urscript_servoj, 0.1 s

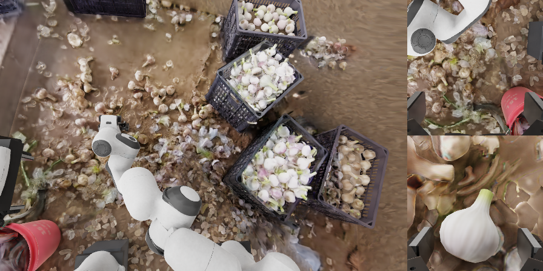R joints 56 93 -27 -48 -2 164 20, 640 279 17, 57 10 -82, 1 -99 -11, 71. L joints 1 -39 0 -128 1 87 46, 325 266 630, -3 2 -100, -100 0 3, 85. Camera 307 -27 1067, 24 -14 -96, -4 -99 14
servoj([0.9726, 1.6145, -0.4655, -0.8309, -0.0276, 2.8543, 0.3515]) # right
rq_move(42) # right
servoj([0.0117, -0.6881, 0.0033, -2.2410, 0.0161, 1.5199, 0.8015]) # left
rq_move(0) # left

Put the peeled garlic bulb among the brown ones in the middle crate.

servoj([0.9833, 1.6115, -0.4840, -0.8244, -0.0287, 2.8534, 0.3725]) # right
rq_move(41) # right
